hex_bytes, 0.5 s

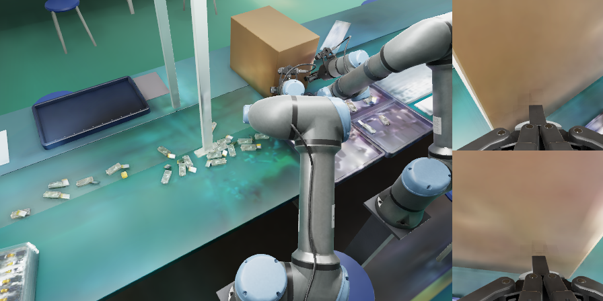R 393 875 1216, -45 69 56, 78 0 63, 0. L 264 883 1135, 3 62 79, 100 1 -5, 0. Camera 956, 0 76 65, 100 0 0

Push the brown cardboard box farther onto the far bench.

6E884E8CD8108067EDFFF7017E488480C7F47F4FF4
